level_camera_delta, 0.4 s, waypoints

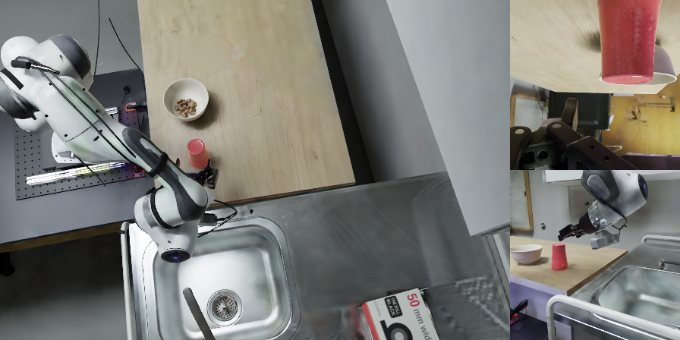R -181 1200 420, 2 48 88, -100 1 2, 88. Camera 1342, 0 95 31, 100 0 0

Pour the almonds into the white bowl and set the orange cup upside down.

R496488505501501502500
